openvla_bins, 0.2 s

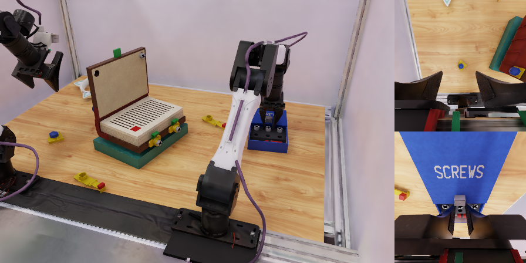R 241 -23 1157, 4 77 64, 98 9 -17, 25. L -483 -147 1089, 18 41 89, 95 16 -27, 89. Camera 623, 0 -86 -52

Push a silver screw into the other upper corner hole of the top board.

128 128 128 129 128 128 70 128 128 128 128 128 128 255
